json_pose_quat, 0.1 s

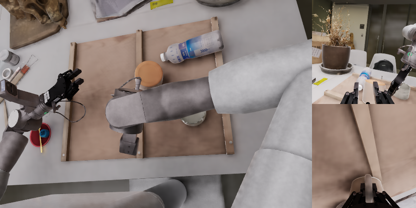R 340 -29 62, 39 12 -91, 29 92 25, 13. L 393 141 164, 32 -91 26, -95 -30 13, 28. Camera 131 -218 706, 26 22 -94, -6 -97 -25
{"right": {"position": [0.340, -0.029, 0.062], "rotation": [0.188, 0.171, 0.963, 0.096], "gripper": 0.013}, "left": {"position": [0.393, 0.141, 0.164], "rotation": [0.502, 0.520, -0.316, 0.614], "gripper": 0.028}}

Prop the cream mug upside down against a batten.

{"right": {"position": [0.341, -0.029, 0.061], "rotation": [0.189, 0.170, 0.963, 0.094], "gripper": 0.000}, "left": {"rotation": [0.502, 0.521, -0.317, 0.614], "gripper": 0.029}}
